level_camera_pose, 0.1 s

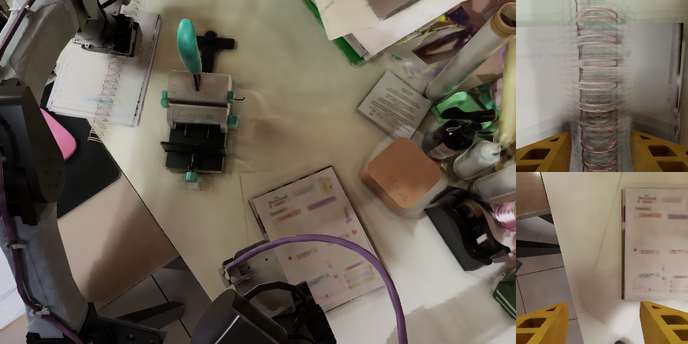R 15 568 -33, -14 93 34, 91 -1 41, 46. L -249 737 420, 6 96 28, 98 -1 -17, 36. Camera 758, 0 97 23, 100 0 0
R504642242486593534591499541046 L438684355506596528598499483036

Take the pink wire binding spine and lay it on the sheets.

L437677353506596528599499483038
